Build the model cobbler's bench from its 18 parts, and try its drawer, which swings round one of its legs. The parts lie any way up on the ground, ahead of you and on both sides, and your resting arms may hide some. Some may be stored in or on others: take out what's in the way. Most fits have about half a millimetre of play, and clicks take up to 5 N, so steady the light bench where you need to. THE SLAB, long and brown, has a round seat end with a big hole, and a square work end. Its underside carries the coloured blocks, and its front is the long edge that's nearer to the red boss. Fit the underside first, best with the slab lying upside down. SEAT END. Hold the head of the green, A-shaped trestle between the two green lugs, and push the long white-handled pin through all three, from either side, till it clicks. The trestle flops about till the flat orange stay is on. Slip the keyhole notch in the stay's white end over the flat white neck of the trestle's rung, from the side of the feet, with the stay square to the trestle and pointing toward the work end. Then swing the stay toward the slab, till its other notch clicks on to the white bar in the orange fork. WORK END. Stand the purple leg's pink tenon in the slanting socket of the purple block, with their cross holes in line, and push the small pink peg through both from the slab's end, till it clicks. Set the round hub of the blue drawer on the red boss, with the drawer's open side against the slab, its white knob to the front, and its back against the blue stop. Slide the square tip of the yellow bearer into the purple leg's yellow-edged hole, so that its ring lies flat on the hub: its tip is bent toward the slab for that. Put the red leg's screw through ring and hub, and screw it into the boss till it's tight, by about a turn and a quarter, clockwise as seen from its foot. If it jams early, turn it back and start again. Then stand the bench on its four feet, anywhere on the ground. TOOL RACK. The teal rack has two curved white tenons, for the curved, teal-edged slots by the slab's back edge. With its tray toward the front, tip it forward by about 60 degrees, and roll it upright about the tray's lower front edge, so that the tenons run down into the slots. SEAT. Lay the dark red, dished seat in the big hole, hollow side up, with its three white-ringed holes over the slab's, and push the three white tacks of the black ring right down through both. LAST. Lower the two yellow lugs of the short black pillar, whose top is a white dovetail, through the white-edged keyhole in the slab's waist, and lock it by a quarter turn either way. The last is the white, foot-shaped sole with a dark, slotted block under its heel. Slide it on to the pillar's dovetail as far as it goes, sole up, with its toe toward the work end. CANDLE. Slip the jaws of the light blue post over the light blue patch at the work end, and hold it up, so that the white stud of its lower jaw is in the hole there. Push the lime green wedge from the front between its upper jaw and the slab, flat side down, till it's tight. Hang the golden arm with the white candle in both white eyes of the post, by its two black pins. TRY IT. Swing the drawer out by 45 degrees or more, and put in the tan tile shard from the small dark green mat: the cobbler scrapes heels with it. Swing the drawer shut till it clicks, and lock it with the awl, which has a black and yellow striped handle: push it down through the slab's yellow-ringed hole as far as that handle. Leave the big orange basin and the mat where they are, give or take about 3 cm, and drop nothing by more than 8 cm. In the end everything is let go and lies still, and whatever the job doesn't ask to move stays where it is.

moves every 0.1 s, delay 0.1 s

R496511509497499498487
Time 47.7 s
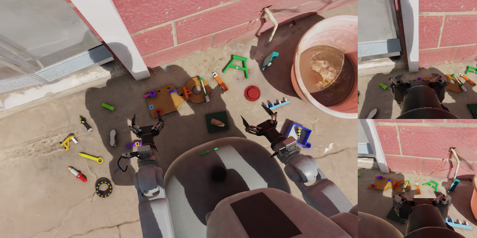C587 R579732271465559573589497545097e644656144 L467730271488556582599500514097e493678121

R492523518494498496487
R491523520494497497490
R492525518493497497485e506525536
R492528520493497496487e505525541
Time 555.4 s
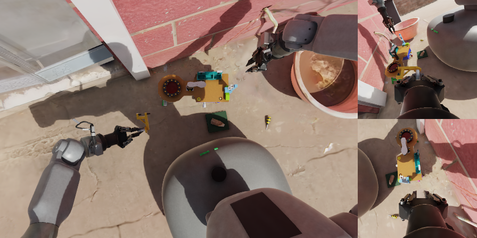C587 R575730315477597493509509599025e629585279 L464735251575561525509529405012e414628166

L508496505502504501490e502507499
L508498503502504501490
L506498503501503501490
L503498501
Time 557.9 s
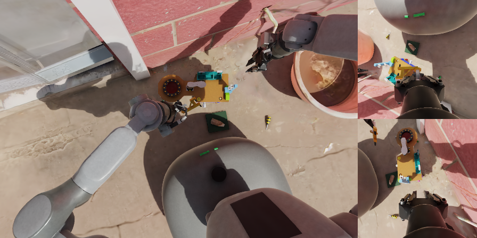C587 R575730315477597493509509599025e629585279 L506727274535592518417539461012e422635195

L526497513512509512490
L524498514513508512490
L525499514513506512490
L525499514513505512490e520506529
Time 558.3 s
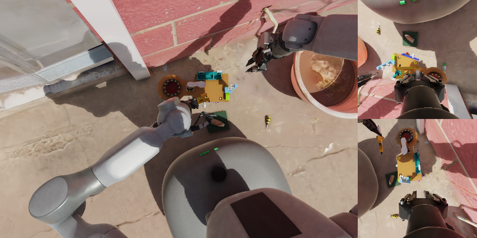C587 R575730315477597493509509599025e629585279 L515725282520592534407529478012e428639205

L524500514513505512490e522506529
L521501515514505512490
L522502515514503512490
L521503515514502512490
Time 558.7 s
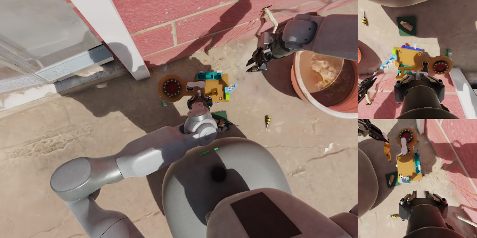C587 R575730315477597493509509599025e629585279 L524724289507585552402515488012e438642216

L521506515513502511490
L516509513512502510490
L511509508508501508490e523504517
L505513503503500505490e515501511
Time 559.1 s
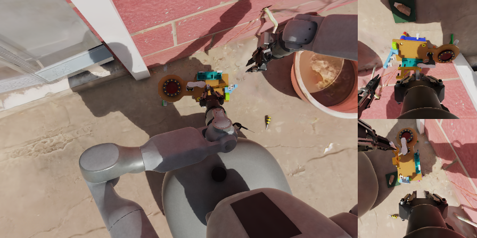C587 R575730315477597493509509599025e629585279 L533726295496573568400502492012e450648224

L501512504502500502490
L499513502501500501490
L501512499
L501507499500500501490
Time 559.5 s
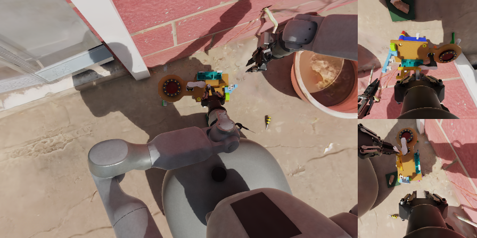C587 R575730315477597493509509599025e629585279 L533729297495571570400500493011e453649226

L503505499
L506505499
L507504499
L506504500
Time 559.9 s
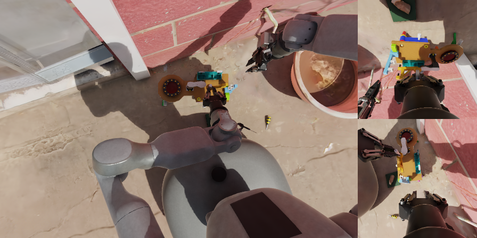C587 R575730315477597493509509599025e629585279 L535730297494571570400499493011e455650227

L504503499
L501503499
L499502499
L500502499
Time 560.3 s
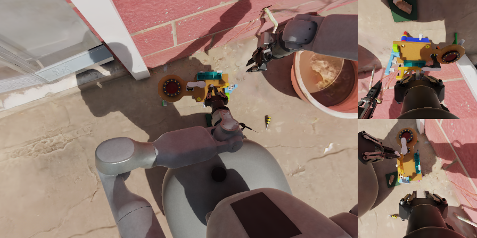C587 R575730315477597493509509599025e629585279 L536731297494571570400499492012e457650227

L500502499
L500502499
L500502499
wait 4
L501500499
L502499497501500500490
L503499498
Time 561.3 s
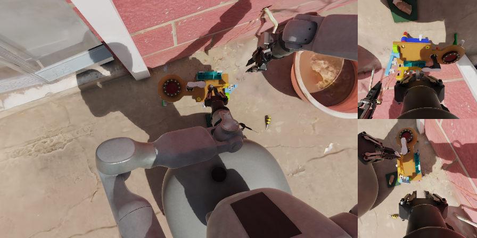C587 R575730315477597493509509599025e629585279 L536731297494571571400499492012e457651227

L505500498
L505499499
L503500500
hold
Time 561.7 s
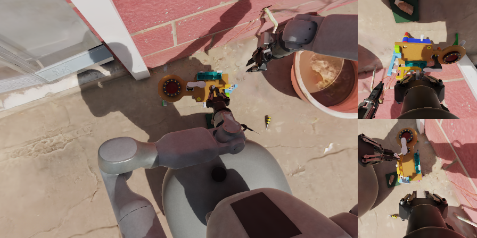C587 R575730315477597493509509599025e629585279 L538731296494571571400499493012e458651227

hold
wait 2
L503499500
L505499500
L507500501
